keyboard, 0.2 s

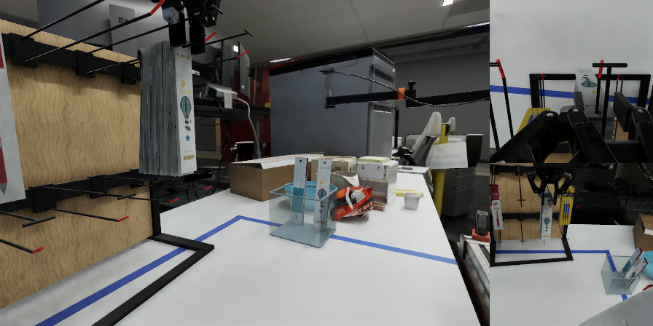R -73 -120 350, 0 100 0, -47 0 -88, 33. Camera 267, 0 13 99, 100 2 0

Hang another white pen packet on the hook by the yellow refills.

> d1 z20
